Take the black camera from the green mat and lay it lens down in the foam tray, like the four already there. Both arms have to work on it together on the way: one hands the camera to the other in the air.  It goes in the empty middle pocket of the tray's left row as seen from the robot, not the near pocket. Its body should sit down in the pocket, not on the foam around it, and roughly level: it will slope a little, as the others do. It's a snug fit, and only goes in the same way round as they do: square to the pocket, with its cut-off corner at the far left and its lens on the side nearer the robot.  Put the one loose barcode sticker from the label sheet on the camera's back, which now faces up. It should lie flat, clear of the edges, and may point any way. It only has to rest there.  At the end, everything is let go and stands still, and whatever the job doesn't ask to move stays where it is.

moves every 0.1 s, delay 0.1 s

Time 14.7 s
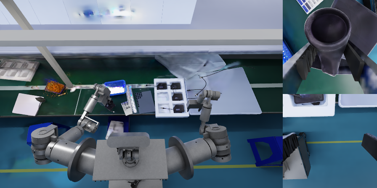C561 R618831384503600496600497498096e625812333 L418860422524597496474503403039e379803349

L530474498494487488490
L531475497493487488490
L531476497493487489490
L532477498492488489490
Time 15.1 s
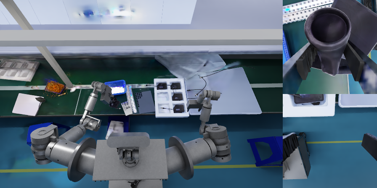C561 R618831384503600496600497498096e625812333 L431848420542590493495495400039e385800350

L532477497491488489490
L531476497491489489490
L532476497491489489490
L531476497490489490490
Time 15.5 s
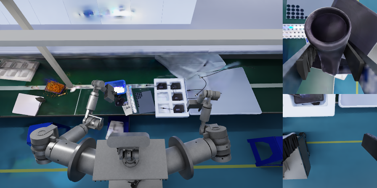C561 R618831384503600496600497498096e625812333 L446837419561579491513479403039e392798349

L531477497489490489490
L532477497488490489490
L531476496488491490490
L531476497488491490490e506497499
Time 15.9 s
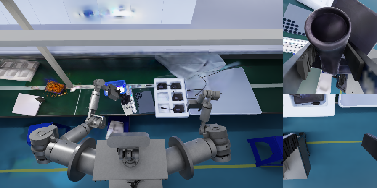C561 R618831384503600496600497498096e625812333 L459827418573568488522461411039e398796349

L532476497488491489490e504498499
L530478497487492490490
L531477496486493490490
L531476497487494490490
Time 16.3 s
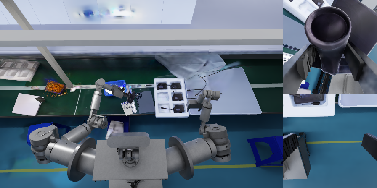C561 R618831384503600496600497498096e625812333 L472817417584552487525440424039e402794348

L531476497486494490490
L531476496485494490490e505498499
L531476496486495490490e503499499
L529479496486496490490
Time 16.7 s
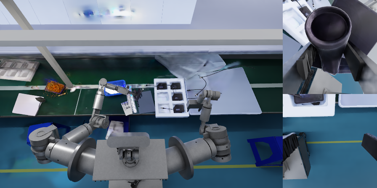C561 R618831384503600496600497498096e625812333 L487806415593535486521421442039e407791347

L530477496485497490490
L530476497484497490490
L531476497484497490490
L517487497492499495490e500499501
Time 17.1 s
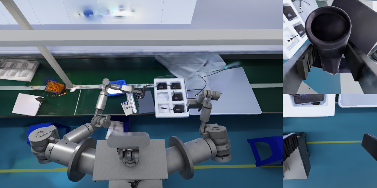C561 R618831384503600496600497498096e625812333 L500796414598516485510407464039e411789347

L503497499e494503503
L499502500
hold
hold
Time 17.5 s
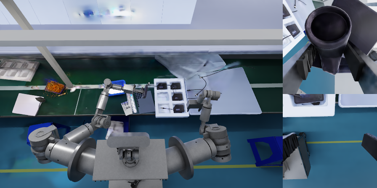C561 R618831384503600496600497498096e624812333 L503793414598513485507406467038e411789347

R494501503500498503500e496500502
R478502513500494510500e486499508
R456501525500489520500e473497515
R434497533502484529500e462494521
R416488539505480536500e453490524
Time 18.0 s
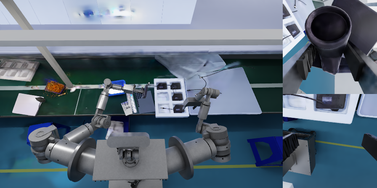C561 R599832394474597495595526516096e613810339 L503793414598513485507406467038e411789347

R402475540508478541500e448485526
R393460538511479545500e445480525
R393446534513481546500e446476523
R399435526513484544500e449474520
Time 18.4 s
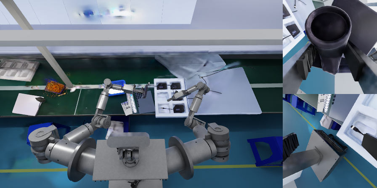C561 R559818410426567492556568546096e594804348 L503793414598513485507406467038e411789347

R412430518512487541500e454473516
R430435512511490535500e463475512
R450447507508494526500e472481508
R472468502504496515500e484488504
